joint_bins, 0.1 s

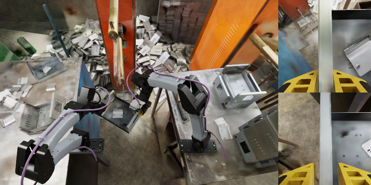R joints 48 118 89 -70 -39 -105, 160 23 94, -55 33 -76, 51 86 0, 23. L joints -17 49 26 -33 8 12, 210 223 85, 48 -29 -83, -51 -86 1, 12. Camera -199 22 899, 52 -1 -85, 0 -100 1

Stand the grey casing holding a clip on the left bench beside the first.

128 128 128 128 128 129 138 128 128 128 127 128 128 0
